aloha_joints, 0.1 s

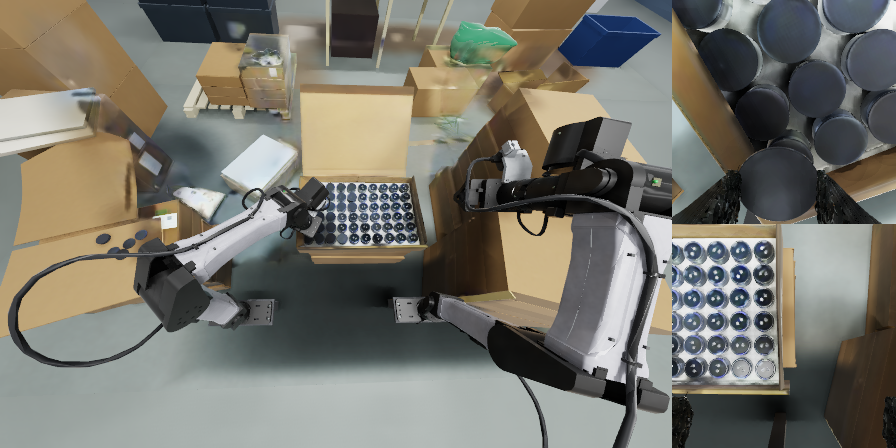R joints -13 78 98 -85 -7 -11, 273 -353 334, 43 3 -90, -1 -100 -4, 94. L joints -41 102 77 -57 -4 -14, 275 89 122, 14 -3 -99, -46 -89 -4, 39. Camera 57 -1 752, 34 -1 -94, -2 -100 1
[-0.713, 1.784, 1.343, -0.999, -0.069, -0.240, 0.41, -0.235, 1.359, 1.714, -1.490, -0.121, -0.197, 1.00]

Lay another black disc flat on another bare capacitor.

[-0.791, 1.893, 1.517, -1.029, -0.040, -0.171, 0.37, -0.235, 1.359, 1.714, -1.490, -0.121, -0.197, 1.00]
